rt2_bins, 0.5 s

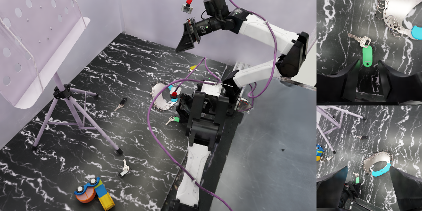R 268 -255 264, 82 39 -43, 21 -89 -40, 92. L 165 -87 27, 67 13 -73, 18 -98 -1, 43. Camera -4 472 844, 28 -55 -79, -89 -45 0

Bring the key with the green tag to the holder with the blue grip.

0 128 128 128 128 128 128 1 128 128 125 128 128 128 138
